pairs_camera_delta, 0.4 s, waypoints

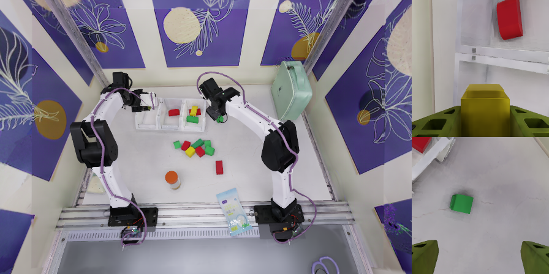R 68 -136 876, 10 -9 99, 74 -66 -13, 62. L -289 -171 933, 33 -5 94, 5 100 4, 30. Camera 853, -1 -51 -86

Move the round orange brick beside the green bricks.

R: position x=+117 y=+13 z=-26 rotation rx=-3.7 ry=+2.4 rz=+29.1 grip=+1 | L: grip=-12
